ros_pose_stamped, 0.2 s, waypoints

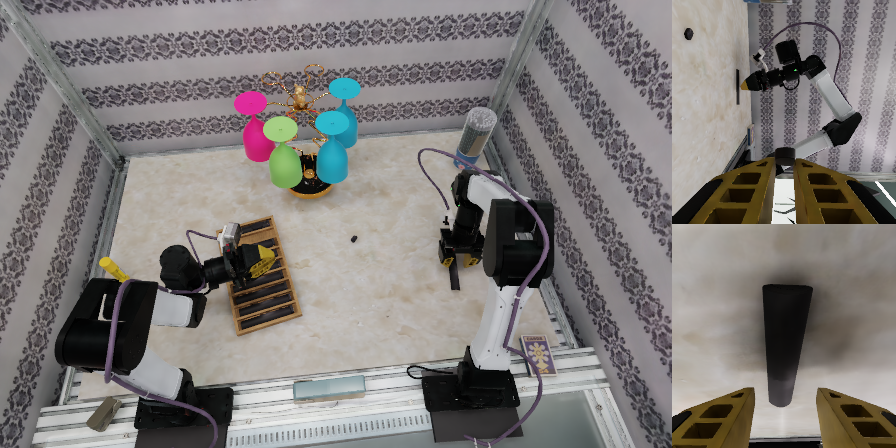R 300 -338 30, -32 2 -95, -7 -100 1, 38. L 269 113 173, 25 -97 0, 2 0 100, 10. Camera -127 -14 933, 53 -2 -85, -5 -100 0
right_pose: {position: {x: 0.2999, y: -0.3381, z: 0.0299}, orientation: {x: -0.986, y: 0.036, z: 0.161, w: 0.002}}
right_gripper: {position: 0.0377}
left_pose: {position: {x: 0.2689, y: 0.1127, z: 0.1734}, orientation: {x: 0.703, y: 0.094, z: 0.081, w: 0.701}}
left_gripper: {position: 0.0098}

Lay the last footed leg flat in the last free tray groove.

right_pose: {position: {x: 0.3026, y: -0.3362, z: 0.0152}, orientation: {x: -0.987, y: 0.050, z: 0.152, w: 0.006}}
right_gripper: {position: 0.0387}
left_pose: {position: {x: 0.2689, y: 0.1127, z: 0.1731}, orientation: {x: 0.703, y: 0.095, z: 0.080, w: 0.701}}
left_gripper: {position: 0.0039}
